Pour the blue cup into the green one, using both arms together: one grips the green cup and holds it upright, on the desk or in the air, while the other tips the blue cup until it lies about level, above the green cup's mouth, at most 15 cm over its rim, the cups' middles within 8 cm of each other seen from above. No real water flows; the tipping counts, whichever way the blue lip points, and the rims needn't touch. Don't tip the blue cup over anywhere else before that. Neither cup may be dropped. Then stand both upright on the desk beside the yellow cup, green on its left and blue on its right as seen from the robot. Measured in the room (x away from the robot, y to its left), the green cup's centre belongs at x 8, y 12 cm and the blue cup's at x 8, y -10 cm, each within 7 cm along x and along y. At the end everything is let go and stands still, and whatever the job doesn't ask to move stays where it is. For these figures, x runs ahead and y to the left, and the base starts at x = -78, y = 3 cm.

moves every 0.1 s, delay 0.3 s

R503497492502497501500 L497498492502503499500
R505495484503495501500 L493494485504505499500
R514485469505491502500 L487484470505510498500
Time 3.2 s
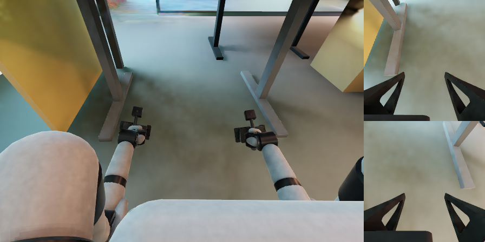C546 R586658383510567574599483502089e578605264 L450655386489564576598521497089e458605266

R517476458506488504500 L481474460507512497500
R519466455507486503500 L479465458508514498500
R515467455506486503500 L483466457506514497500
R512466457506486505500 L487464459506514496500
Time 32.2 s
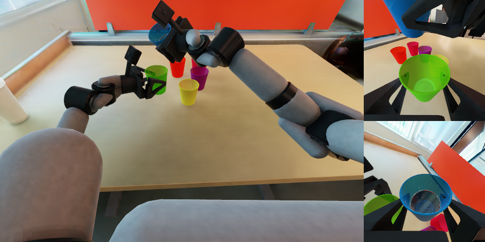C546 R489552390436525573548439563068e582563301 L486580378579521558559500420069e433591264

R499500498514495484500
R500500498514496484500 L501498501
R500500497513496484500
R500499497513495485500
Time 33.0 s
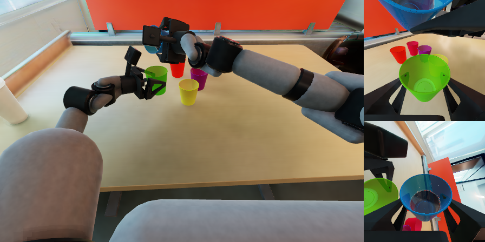C546 R486552386436525573507408538068e588548301 L486580377579521558559499419069e433591264

R500500499513496484500
R501500499512496486500
R502499501511496488500
R503501503506498493500 Le496495499
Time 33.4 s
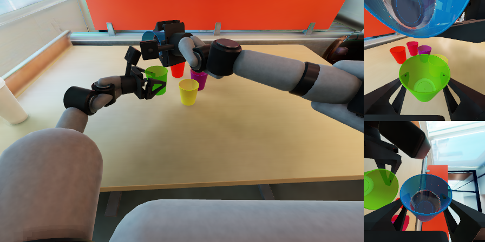C546 R484552384436525573485403521068e589542301 L486580377579521558559499419069e432590264

R504501503502500497500 Le496495499
R503502502
R503501502
R502501502
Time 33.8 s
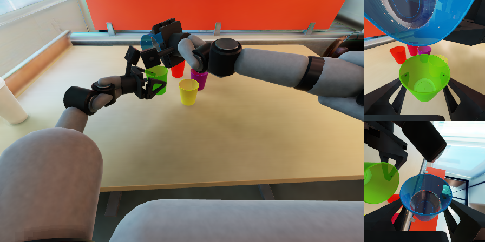C546 R484552384436525573475404511068e589538301 L486580377579521558559499419069e432590264

R502502502
R502501501
hold
hold
hold
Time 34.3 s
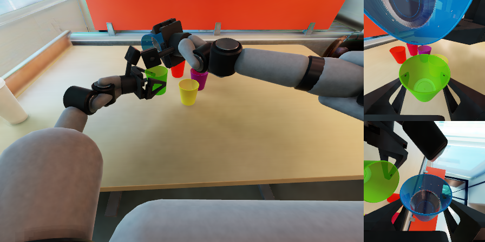C546 R485552384436525573474404511068e589538301 L486580377579521558559499419069e432590264

hold
R501499503496502504500
R503500505491504509500
R504500507487505514500
R503501507486505515500
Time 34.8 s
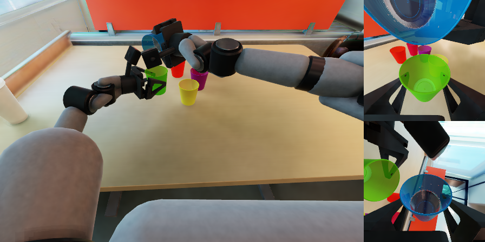C546 R485552384436525573474404511068e589539301 L486580377579521558559499419069e431590264

R501500504486505516500
R500499503487505516500
R500499503487505516500
R501499504486505516500
